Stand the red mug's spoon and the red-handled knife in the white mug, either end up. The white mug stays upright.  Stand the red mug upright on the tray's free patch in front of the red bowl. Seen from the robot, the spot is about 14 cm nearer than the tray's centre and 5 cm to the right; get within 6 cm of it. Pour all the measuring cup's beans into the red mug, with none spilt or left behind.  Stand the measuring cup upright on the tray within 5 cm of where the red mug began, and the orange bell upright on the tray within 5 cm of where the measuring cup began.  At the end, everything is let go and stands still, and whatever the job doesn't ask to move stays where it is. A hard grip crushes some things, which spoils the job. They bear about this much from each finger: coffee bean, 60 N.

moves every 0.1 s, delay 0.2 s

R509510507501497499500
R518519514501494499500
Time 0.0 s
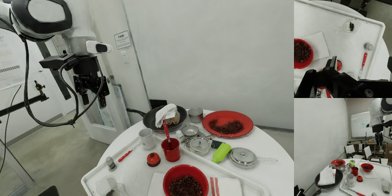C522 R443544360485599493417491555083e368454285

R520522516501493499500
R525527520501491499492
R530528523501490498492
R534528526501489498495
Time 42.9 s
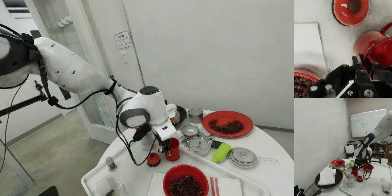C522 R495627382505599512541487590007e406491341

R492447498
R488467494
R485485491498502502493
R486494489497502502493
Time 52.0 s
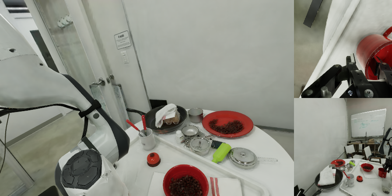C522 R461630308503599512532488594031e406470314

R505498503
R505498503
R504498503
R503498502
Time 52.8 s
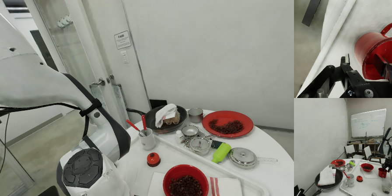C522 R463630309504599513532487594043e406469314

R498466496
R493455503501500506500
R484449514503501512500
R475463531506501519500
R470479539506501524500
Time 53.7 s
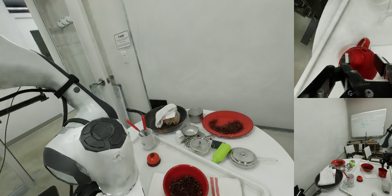C522 R458614320482596522533485593043e397462304

R491513520496498522500
R493514518496499520504
R493512518497500519500
R492509520498501519500
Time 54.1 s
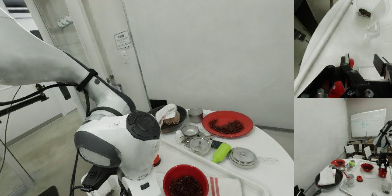C522 R454614331459588524532490594044e402467312

R495508514497501515500
R495508511496501513500
R495507509496501513500
R494506510496501512500
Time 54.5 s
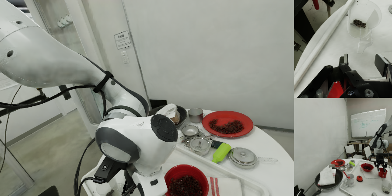C522 R452616337447581524532492594047e408472317

R495505509496501511500
R495505508496501511500
R495505507496501511500
R495505507496502510500
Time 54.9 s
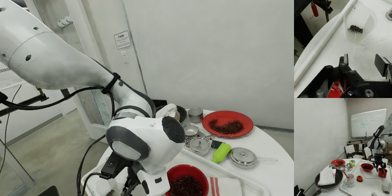C522 R451616340441577524532494595047e411476320

R496505505496502509500
R496505502496502507500
R497504499495501506500
R497503498495501505500
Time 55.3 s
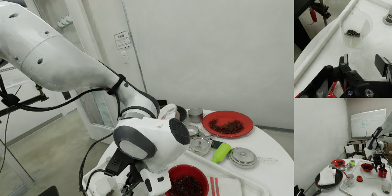C522 R451617343436573525532495595047e414478321

R496502498495501505500
R496502497495502505500
R497503497496501504500
R498503496497500502500
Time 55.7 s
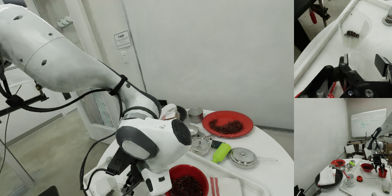C522 R450617344435572525532496595047e414479322

R499502497
R499500497
R500498498
R500498498
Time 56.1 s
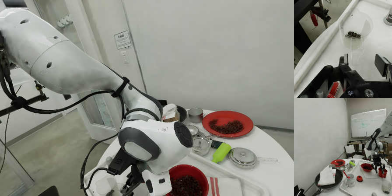C522 R450618343433570524534500594047e415481323

R500498499
R499498499
R499498500
R499498500
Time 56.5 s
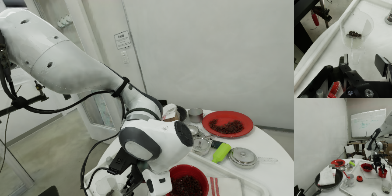C522 R450618343433571523533500594047e415481323

R499498500
R499498500
R499498500
R499498500
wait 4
R498500499
R498500499
hold
hold
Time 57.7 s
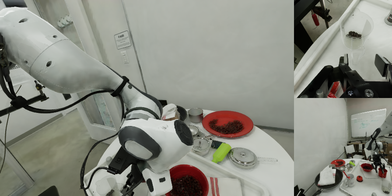C522 R450617343433571523533500595047e415481323

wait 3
R495507502
R490512504
R485518506
R483523508500501499500
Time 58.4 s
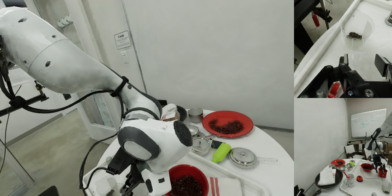C522 R449617343433570523533500594047e415480323

R482525510
R482527511
R489522509
R495517507
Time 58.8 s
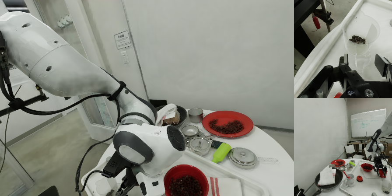C522 R443621344432570522532502595047e414480323

R501513505501501499460
R504511505502501498460
R504511505502501498460
R504511505502501498465
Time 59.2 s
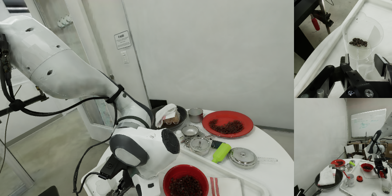C522 R440623344432570522533502594039e414481324

R503510503501501499472
R503510502501500499472
R503509501500500499472
R503509500
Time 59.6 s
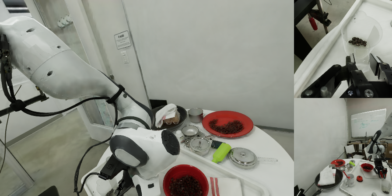C522 R441624345433570524534501594027e414481324

R503509500
R503509500
R503509500
R503495500
R503482500
R503462500
R502444500
R499428499
R496419497
R493436496
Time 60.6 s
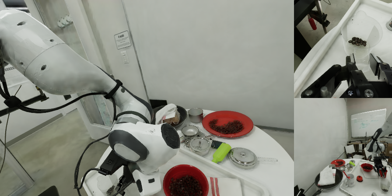C522 R443618346434571524533499594027e412478322

R491457495
R490477493
R490489492497500503490
R493494494498499502490
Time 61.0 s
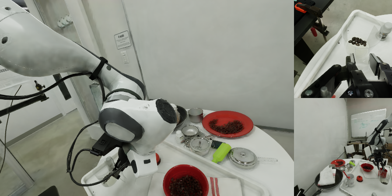C522 R444602347435571525534498594027e405469315

R497496497
R500496499
R502496501
R502497501
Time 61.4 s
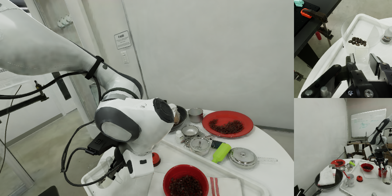C522 R441600345433570523533500594027e404468313

R502498501
hold
hold
hold
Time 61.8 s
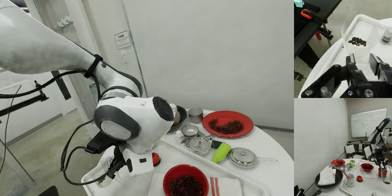C522 R441599345433571524533500594027e403467313

hold
R510495490496503496490
R518488479493506492490
R526482471491508487490
R528477468490510485490
R521479473492509486490
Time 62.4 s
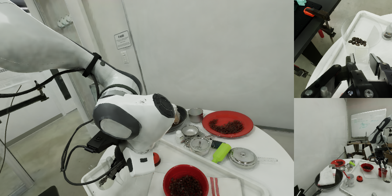C522 R444598342436574521536504593027e402466311

R519480473491510485490
R520482472490510484490
R516487477492509486490
R517487476492509485490
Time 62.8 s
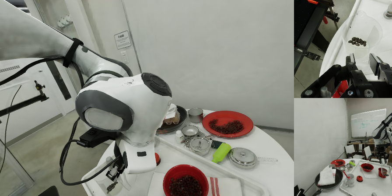C522 R453592331449584517545509589027e396461301

R519488473490510484490
R515491480493508487490
R516492479492509486490
R519493475491510484490
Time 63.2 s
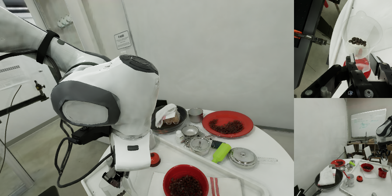C522 R460588323462592511554512584027e390457292

R522495470488511481490
R523495468488512480490
R522496470488513480490
R521497472489512480490
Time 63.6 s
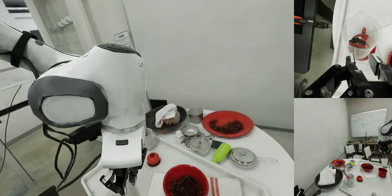C522 R467585314478598502563513576027e385456285

R520498474488512480490
R520500475488511480490
R515501483487510481490
R511502490486508481490
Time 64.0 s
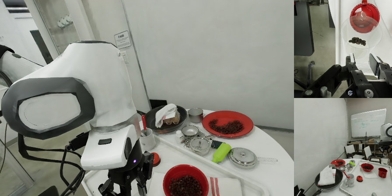C522 R474584303497599489575510566027e381455280

R502503502485506483490
R495504512485503484490
R489505521484501485490
R485506524483500486490
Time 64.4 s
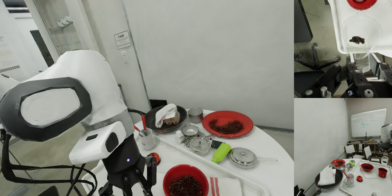C522 R477584299514595471582505557027e379455281

R482507525482500487490
R481508525481500488490
R482511525481499489490
R484513525481499490490
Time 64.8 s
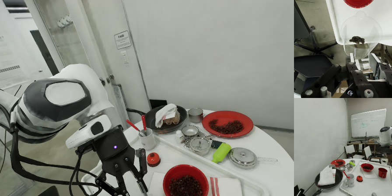C522 R473584306528585455583502555027e378455285

R486514523482499491490
R489514521482499491490
R493512520483499492490
R495512519484499493490
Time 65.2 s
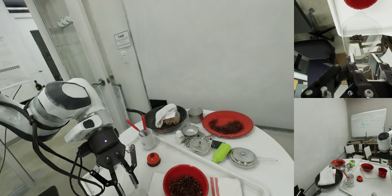C522 R468585312537573443584501555027e380455291

R496513518485499493490
R496514518485499494490
R495515517485499494490
R494516518484500494490
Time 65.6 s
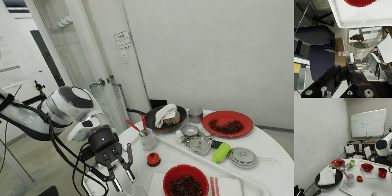C522 R465586316545558432584500555027e384457302

R494516517485500495490
R494517516486500496490
R495517514488500497490
R494517512489500498490
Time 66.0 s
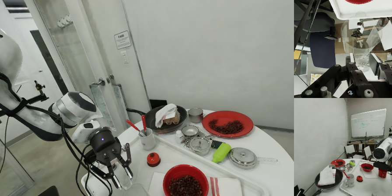C522 R463587320549544425584499555027e388461312

R494516511490500498490
R493516510490500499490
R493515509491500500490
R494514507493501501490
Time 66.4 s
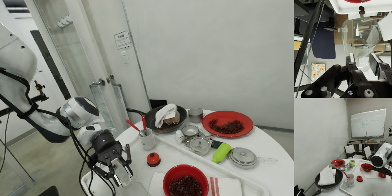C522 R462589323552535422584498555027e391465320

R495513505495501502490e502512519
R495511503496501503490e501509515
R495510502497501504490
R494510501498501504490
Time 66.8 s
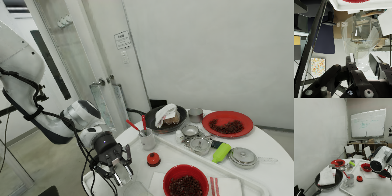C522 R462590324553529421583498555027e392468325

R494509500498502504490
R496507500498502504490
R498505500499501503490
hold
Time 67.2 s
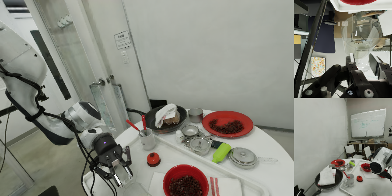C522 R461592325553529420584500555027e392469327

hold
hold
hold
hold
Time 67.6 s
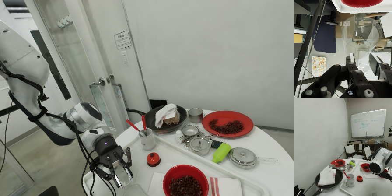C522 R461593325551529419584502554027e392470328

R503495506505499504490
R507491512510499508490
R512486519516499512490
R515480522521500514490
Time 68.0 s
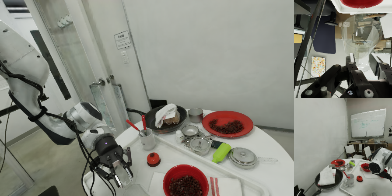C522 R461593326551530420584503555027e392470327

R518477522523500516490
R518477521524500516490
R518479520524499516490
R518481520523499516490
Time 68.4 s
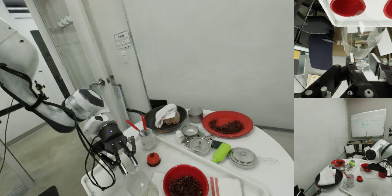C522 R465590333547548426583505555027e390465319

R518484519523499516490
R518486520522499516490
R519488519522499515490
R520489520522499515490
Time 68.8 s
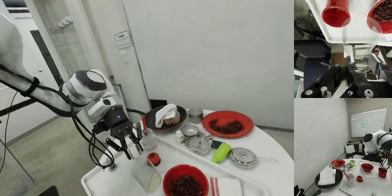C522 R471584341534574443582506557027e388460308

R521490519522499515490
R522491519522499515490
R522492519521499514490
R523494519521499514490
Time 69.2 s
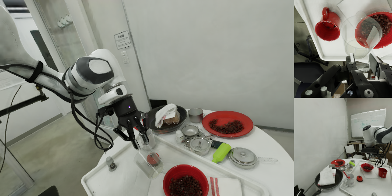C522 R477581347520590462580507559027e389459304

R523497520520499515490
R525500521520499515490
R526504522520499515490
R526506522519499516490
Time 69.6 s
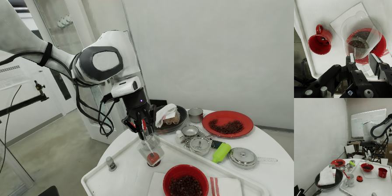C522 R482578354505599485579505562027e391459302

R525507521519499517490
R524507523519499517490
R524508524519499518490
R523509525519499518490
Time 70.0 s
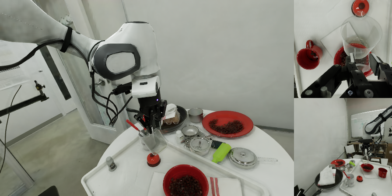C522 R489578360491599508577502564027e399463305

R523510526520499518490
R524511526520499518490
R524512527520499519490
R524513527520499519490
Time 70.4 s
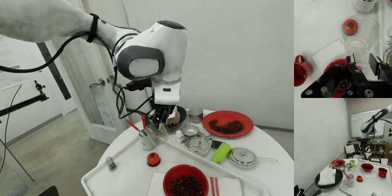C522 R495578367475592529576501565027e409469308

R522524526519499518490
R520535524517500516490
R516534518512500513490
R511540511507500509490
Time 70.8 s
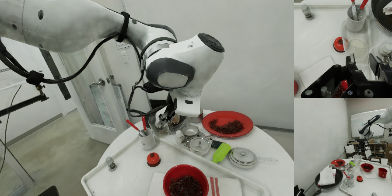C522 R499581374462581544575499566027e421478309

R507542506504500507490
R504544503502500505490
R503534501501501504490
R503536500500502503490
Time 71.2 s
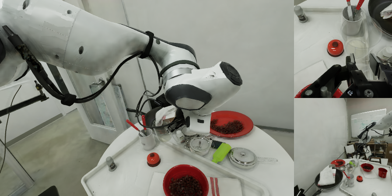C522 R503594378455572552574498567027e432491310

R504540500500502503490
R504543500500503502490
R504538500500503502490e512525503
R504535500500503502490e511524503
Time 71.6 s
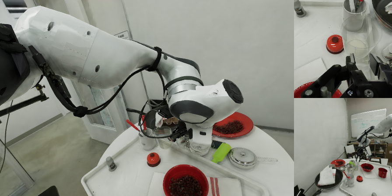C522 R502605379453572552573499568027e435497311

R504530499500502502490
R504527499499502502490
R504525498499502502490
R504522498498502502490
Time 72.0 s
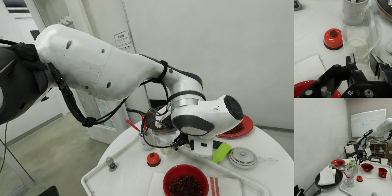C522 R502614379453571553574498568027e438503312

R503519498498502502490
R503517498498502502490
R503516498498502501490
R503515498499502501490
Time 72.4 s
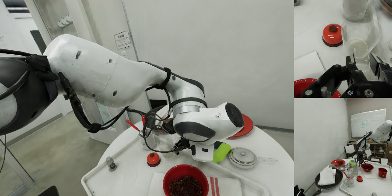C522 R502620379453571553574499568027e439506313

R502515498499502502490
R502513499499503502490
R502510499498503502490
R502507498498502502490
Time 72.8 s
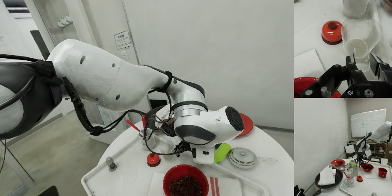C522 R503622379453571553573498568027e440508313

R502506498498502502490
R501506498498502502490
R501506498498502502490
R500506498498502502490
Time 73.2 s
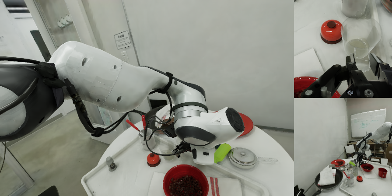C522 R503623379453571553574498568027e440509313

R500506498498502502490
R500505497
R500505497
R500505497
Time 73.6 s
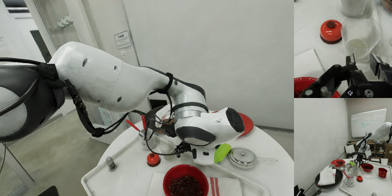C522 R503623379453571553574499567027e440509313

R500505497
R500505497499500501516
R500505497499500501516
R499505497499500500516
